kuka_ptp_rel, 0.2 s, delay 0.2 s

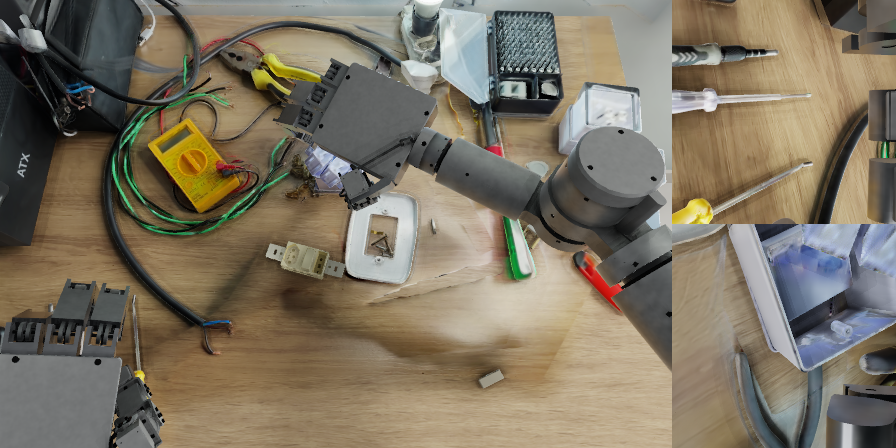R joints -59 102 -117 51 97 -30 67, 581 -62 72, 12 7 -99, -86 -49 -14, 68, tips -59 -54 144, -78 -132 144, -55 -152 142, -5 -90 65. L joints -74 -83 -26 113 101 -59 121, 330 179 108, 21 13 -97, 90 36 24, 28, tips -57 89 122, -59 121 117, -36 146 125, -11 105 32. Camera 294 -68 619, 33 2 -94, 1 -100 -2

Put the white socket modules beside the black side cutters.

R: PTP_REL {A1 0.04, A2 0.21, A3 0.24, A4 -0.32, A5 0.03, A6 -0.09, A7 -0.36}
R: GRIP(65.6)
L: GRIP(28.9)
